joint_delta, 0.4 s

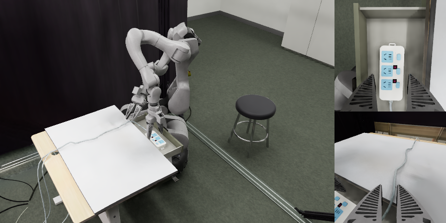R joints -66 -12 -61 -126 51 -66 -37, 101 275 39, 44 66 -60, 83 -55 0, 39. L joints -35 -10 -137 -147 85 42 -9, -62 375 -30, -1 0 -100, 85 53 -1, 88. Base. Camera -51 1885 1187, -5 -82 -56, -100 6 0

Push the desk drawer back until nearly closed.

R547383522370666395524484 L330454549440539469615508 B500500500
